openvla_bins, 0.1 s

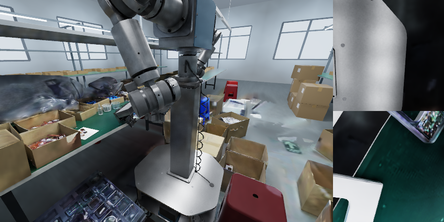R -190 2 1024, -5 92 40, 73 31 -61, 66, tips -105 -36 152, -142 -110 148, -114 -125 150, -52 -80 42, -35 -101 42. L -171 58 879, 45 77 46, -87 49 3, 78, tips -107 42 150, -141 124 147, -117 143 150, -47 83 40, -29 104 39. Camera 401, 0 -93 -37

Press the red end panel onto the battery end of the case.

128 128 128 128 128 128 97 128 128 128 128 128 128 128 128 128 128 128 128 128 128 128 128 128 128 128 128 128 114 128 128 128 128 128 128 128 128 128 128 128 128 128 128 128
